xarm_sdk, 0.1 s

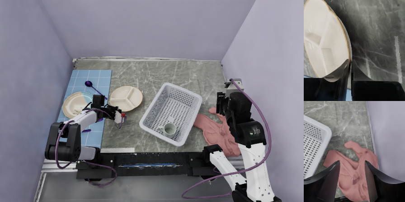R 194 -336 317, 85 -23 -47, -13 -96 25, 45. L 291 195 55, 34 -66 -67, -80 17 -57, 5. Camera -175 24 970, 50 -3 -86, -2 -100 2
right.set_servo_cartesian([194.4, -336.5, 317.2, 151.8, -58.1, 17.0])
right.set_gripper_position(449)
left.set_servo_cartesian([291.4, 194.6, 55.3, -139.5, -27.9, -124.0])
left.set_gripper_position(51)

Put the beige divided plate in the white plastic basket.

right.set_servo_cartesian([194.6, -336.2, 317.3, 151.8, -58.0, 17.0])
right.set_gripper_position(452)
left.set_servo_cartesian([313.0, 190.1, 84.3, -134.0, -25.2, -127.3])
left.set_gripper_position(0)
